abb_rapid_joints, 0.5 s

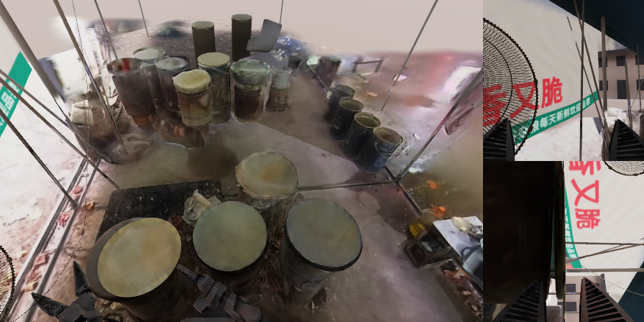R joints -69 -21 -35 -105 -89 20 -14, 350 199 2, 52 86 0, 1 0 100, 43. L joints 133 -3 -22 -161 -15 -17 41, 222 555 303, 64 75 15, 76 -65 -2, 119. Camera -53 -67 1160, 70 -3 -71, -2 -100 2
T_ROB_R: MoveAbsJ [-69.4,-21.5,-34.8,-105.1,-88.9,19.9,-13.7], vmax, fine, tool0;
T_ROB_R: g_MoveTo 43.2;
T_ROB_L: MoveAbsJ [132.8,-3.2,-21.5,-160.8,-14.9,-16.8,41.3], vmax, fine, tool0;
T_ROB_L: g_MoveTo 119.3;

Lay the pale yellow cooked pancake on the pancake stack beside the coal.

T_ROB_R: MoveAbsJ [-65.6,-16.7,-37.4,-100.8,-90.8,18.9,-12.6], vmax, fine, tool0;
T_ROB_R: g_MoveTo 35.2;
T_ROB_L: g_MoveTo 118.5;
